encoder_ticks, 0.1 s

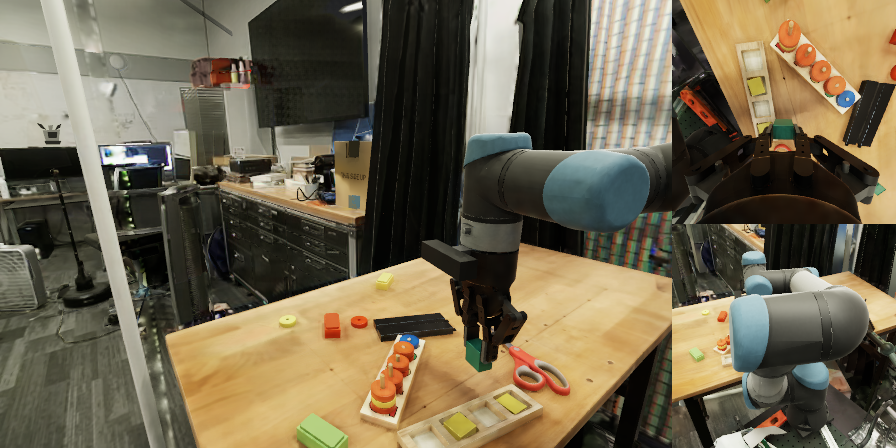R joints -204 -119 134 -105 -90 -88, 303 13 90, 0 -1 -100, 90 -43 0, 30. Camera 105 467 393, 73 -64 -24, -66 -75 -3
-268,691,3575,851,1023,1046,30

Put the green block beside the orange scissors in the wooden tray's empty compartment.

-205,631,3620,868,1023,1023,0
